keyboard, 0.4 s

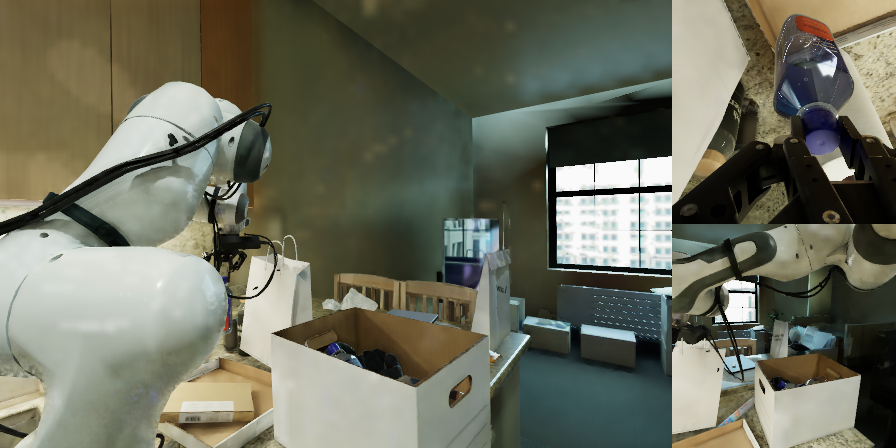R -365 171 1077, -21 93 30, -84 -1 -55, 30. Camera 510, 0 0 100, 100 1 0

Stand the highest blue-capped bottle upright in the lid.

> a22 f36 w18 x30
